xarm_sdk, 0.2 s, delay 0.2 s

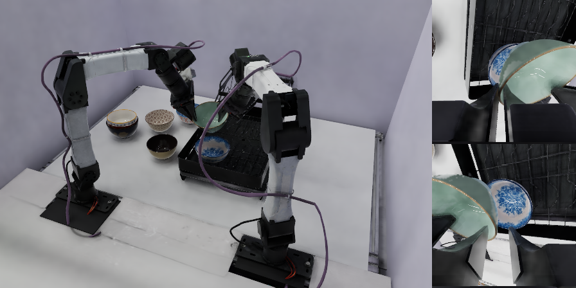R 290 -58 218, 34 33 -88, -21 -89 -41, 29. L 295 57 206, 35 -33 -88, 23 -88 42, 6. Camera -584 -359 820, 75 29 -60, 36 -93 0
right.set_servo_cartesian([290.4, -58.0, 218.5, -154.9, -13.6, -19.5])
right.set_gripper_position(284)
left.set_servo_cartesian([295.2, 57.2, 206.3, 154.4, -13.6, 21.2])
left.set_gripper_position(56)

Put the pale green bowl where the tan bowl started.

right.set_servo_cartesian([297.5, -49.8, 208.4, -154.5, -14.1, -19.5])
right.set_gripper_position(295)
left.set_gripper_position(0)
